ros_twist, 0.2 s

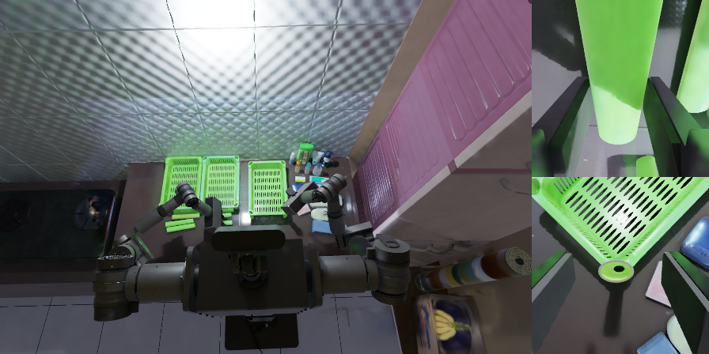R 369 -153 235, 34 29 -90, 69 -73 2, 42. L 346 153 35, 0 -33 -94, 100 3 -1, 23. Camera -132 -33 1419, 46 -2 -89, -4 -100 0

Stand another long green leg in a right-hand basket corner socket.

right_twist: {linear: {x: 0.000, y: 0.000, z: 0.000}, angular: {x: 0.00, y: 0.00, z: 0.00}}
right_gripper: {position: 0.042}
left_twist: {linear: {x: -0.004, y: -0.003, z: 0.183}, angular: {x: 0.00, y: 0.00, z: 0.00}}
left_gripper: {position: 0.020}
